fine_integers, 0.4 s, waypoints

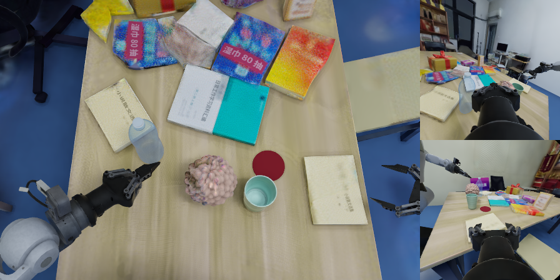R 372 -439 90, 44 79 -42, 89 -43 13, 90. L 387 105 208, 61 -73 -31, -70 -68 21, 0. Camera 141 -11 986, 36 0 -93, -1 -100 0
37228,-43938,8969,-19008,-13109,-13183,8980,38701,10527,20805,20281,-6807,13297,0

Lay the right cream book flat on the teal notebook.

39480,-43794,6073,-18545,-16414,-9774,8980,42132,-3456,20532,20408,-8812,10824,0
